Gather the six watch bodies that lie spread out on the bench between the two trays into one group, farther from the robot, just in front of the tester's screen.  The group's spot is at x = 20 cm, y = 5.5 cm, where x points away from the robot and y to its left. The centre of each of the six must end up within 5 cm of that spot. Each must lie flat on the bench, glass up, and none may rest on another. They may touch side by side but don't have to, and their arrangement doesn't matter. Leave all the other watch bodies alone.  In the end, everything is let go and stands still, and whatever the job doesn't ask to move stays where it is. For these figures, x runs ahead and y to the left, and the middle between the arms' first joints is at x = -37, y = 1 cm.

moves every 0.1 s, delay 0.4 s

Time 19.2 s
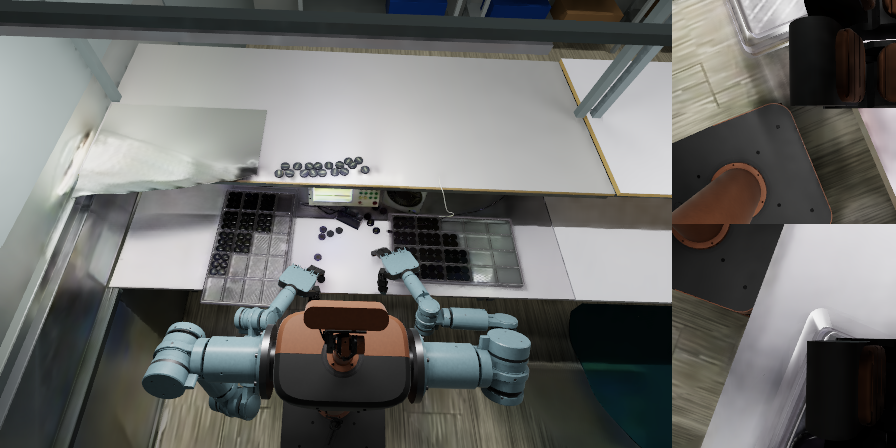C561 R559820374503593463488464408144e641780321 L487818351494591459493541591146e446789261

hold
hold
L499506499500501500500
L498512498500502500500
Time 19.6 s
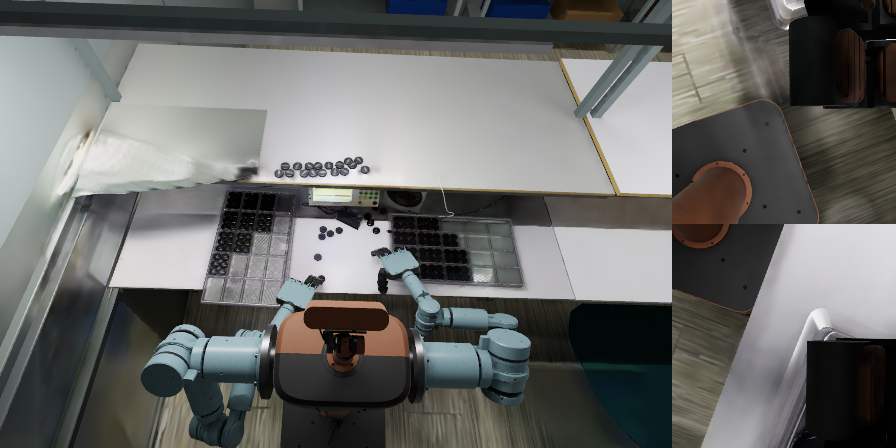C561 R559820374503593463488464408144e641780321 L487822346494593463495536593146e439785248

L498515499
L498515500e502497496
L499511500e507494494
L500508499
L500504500
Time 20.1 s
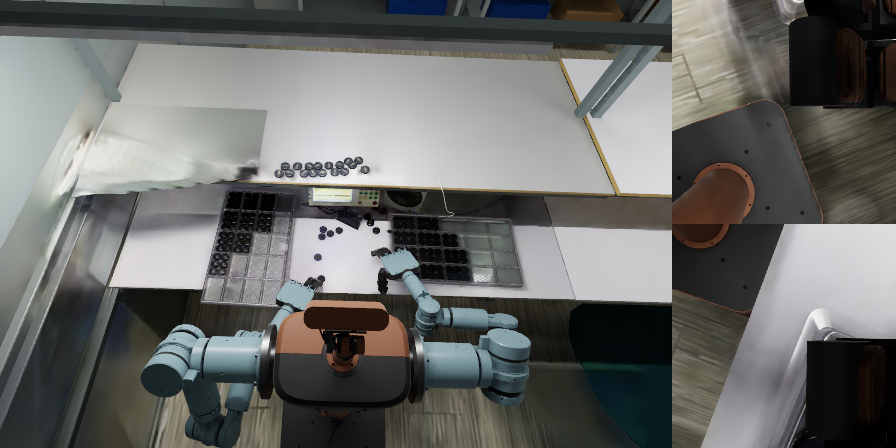C561 R559820374503593463488464408144e641780321 L486827345493593463496537593146e437786247

hold
hold
hold
L500497501
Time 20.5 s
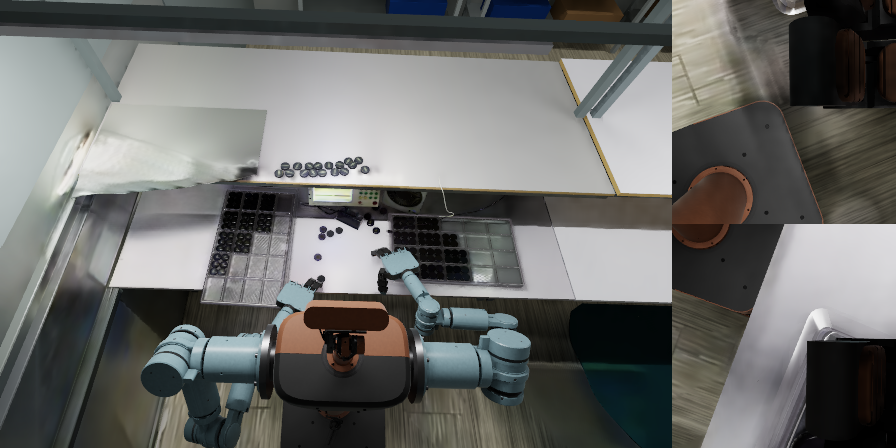C561 R559820374503593463488464408144e641780321 L486830345493593464496536593146e438786247

L500493502
L502494506
L505497509
L508498514e520497509
L511498517e524496511
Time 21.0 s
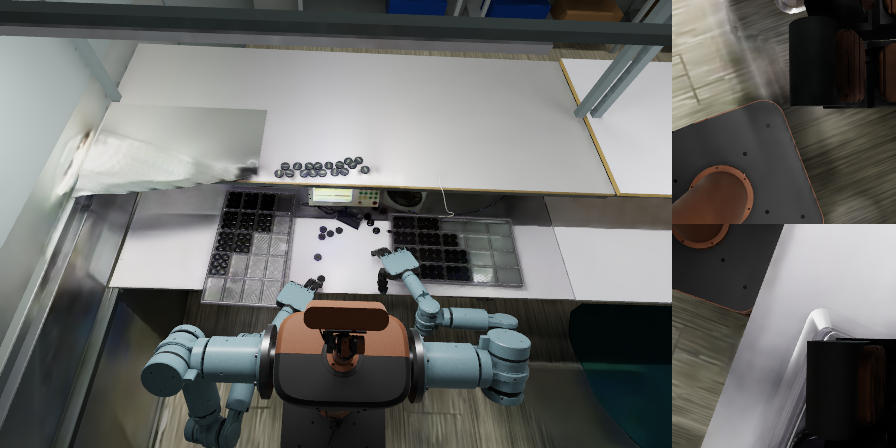C561 R559820374503593463488464408144e641780321 L486829345493593463497537593146e439786248

L515498520
L516499522
L516499524
L517499524
